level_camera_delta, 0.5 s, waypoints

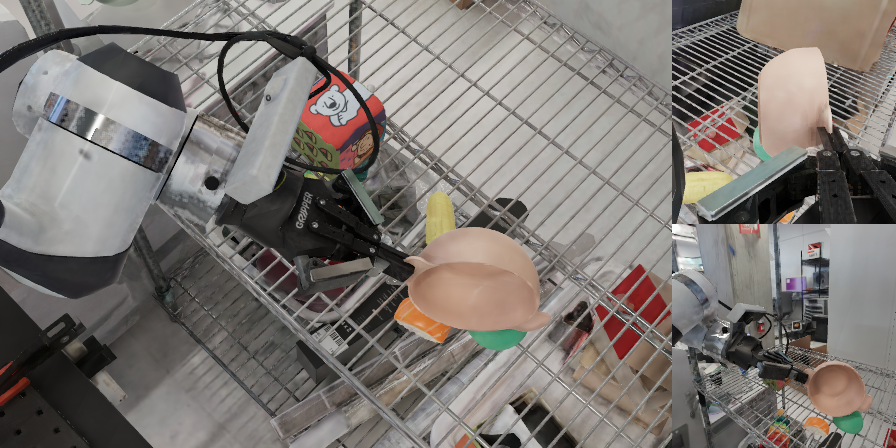R 57 686 314, 88 38 -29, -24 -17 -96, 4. Camera 837, 0 89 46, 100 0 0

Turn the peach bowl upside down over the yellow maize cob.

R493489552572519480496
